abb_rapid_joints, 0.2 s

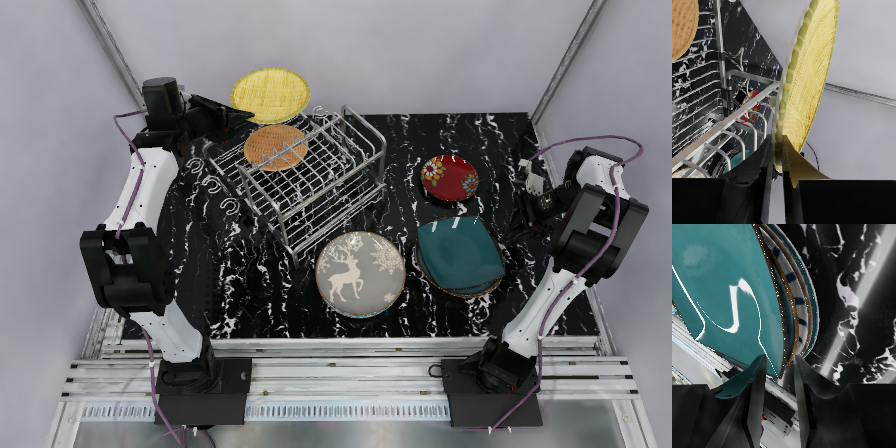R joints -29 121 92 -79 -32 -40, 302 -389 89, 3 58 -82, 11 -81 -57, 19. L joints 2 100 88 -17 32 -73, 490 216 301, 77 -50 -40, 32 -23 92, 6. Camera -169 11 963, 50 1 -86, 0 -100 -1
T_ROB_R: MoveAbsJ [-29.3,120.5,92.3,-78.9,-32.1,-39.9], vmax, fine, tool0;
T_ROB_R: g_MoveTo 18.9;
T_ROB_L: MoveAbsJ [2.5,99.7,88.4,-16.8,32.5,-73.2], vmax, fine, tool0;
T_ROB_L: g_MoveTo 5.6;

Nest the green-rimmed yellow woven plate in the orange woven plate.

T_ROB_R: g_MoveTo 19.7;
T_ROB_L: MoveAbsJ [5.4,107.4,97.5,-20.6,38.9,-69.4], vmax, fine, tool0;
T_ROB_L: g_MoveTo 0.0;
